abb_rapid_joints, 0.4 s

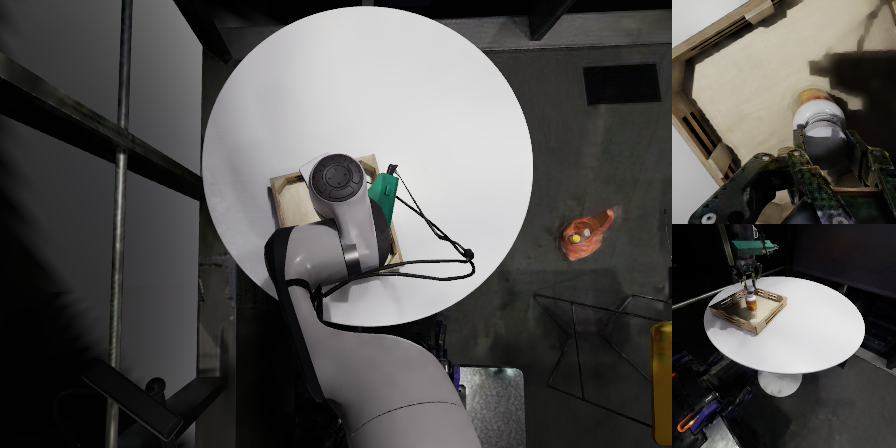R joints 16 20 -1 -116 1 134 -61, 576 158 129, 0 0 -100, -97 25 0, 38. Camera 453 158 910, 14 0 -99, 1 -100 0
MoveAbsJ [15.9,19.7,-0.6,-116.2,1.4,134.4,-61.0], vmax, fine, tool0;
g_MoveTo 38.5;

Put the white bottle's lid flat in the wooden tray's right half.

MoveAbsJ [15.7,18.4,-0.5,-117.6,1.3,134.5,-61.5], vmax, fine, tool0;
g_MoveTo 0.3;
